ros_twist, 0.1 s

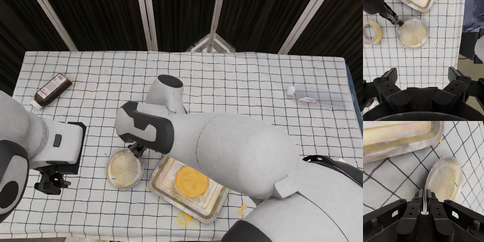R 422 149 44, -40 33 -85, -64 57 52, 6. L 328 260 302, -2 0 -100, -100 -3 2, 85. Camera 241 0 858, 36 1 -93, 6 -100 1

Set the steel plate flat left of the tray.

right_twist: {linear: {x: -0.003, y: 0.003, z: 0.000}, angular: {x: 0.00, y: 0.00, z: 0.00}}
right_gripper: {position: 0.021}
left_twist: {linear: {x: 0.000, y: 0.000, z: 0.000}, angular: {x: 0.00, y: 0.00, z: 0.00}}
left_gripper: {position: 0.085}
